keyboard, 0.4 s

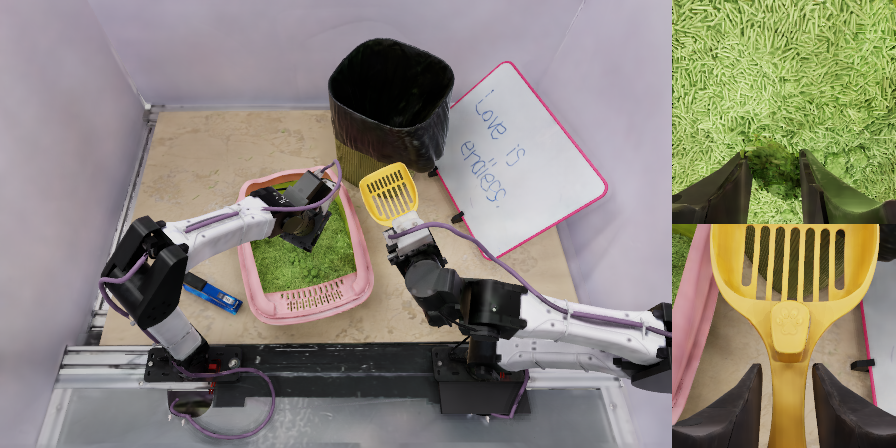R 136 703 356, -24 25 94, 88 -36 31, 26. L -73 866 429, 17 91 38, 88 3 -48, 29. Camera 946, 0 88 48, 100 0 0

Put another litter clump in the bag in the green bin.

R> f17 s8 e1 x17 L> d3 r27 w5 i2 l1 x29
